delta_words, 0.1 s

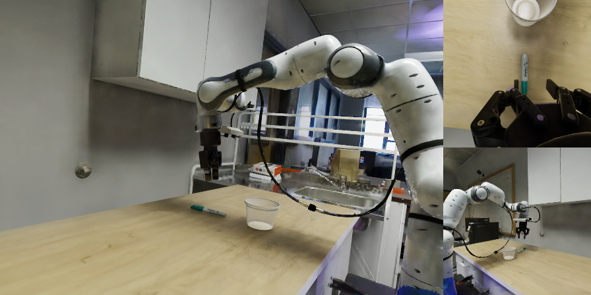R -19 160 956, 14 99 -9, -39 -3 -92, 58. Camera 289, 0 5 100, 100 -10 0

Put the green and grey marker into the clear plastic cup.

R left 35 down 25 away 15 tipnear 1 tipright 5 open 29
